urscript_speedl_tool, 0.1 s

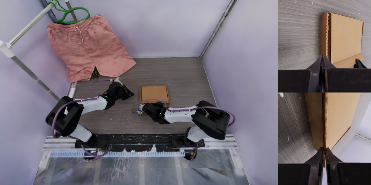R 135 804 370, 3 63 78, 0 -78 63, 2. L -60 775 432, 52 56 65, 72 -70 3, 0. Camera 855, -1 87 49, 100 1 0

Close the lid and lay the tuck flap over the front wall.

speedl(in_tool([0.000, 0.003, -0.004, 0.00, 0.00, 0.00]), a=5) # right
rq_move(255) # right
speedl(in_tool([-0.002, -0.001, 0.003, 0.00, 0.00, 0.00]), a=5) # left
rq_move(255) # left
